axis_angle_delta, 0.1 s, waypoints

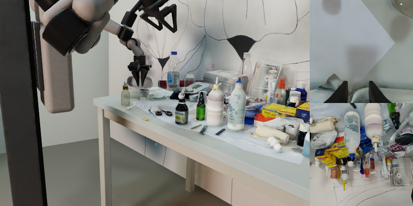R 281 -253 369, 57 1 -82, 2 100 3, 89. L 410 215 91, -1 -9 -100, -75 66 -5, 18. Camera -205 -1116 401, 45 85 -27, 89 -46 1

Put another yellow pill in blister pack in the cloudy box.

left position: 0.3 -2.4 0.4; rotation: -0.52 0.84 0.14 1.4; gripper: 1.7
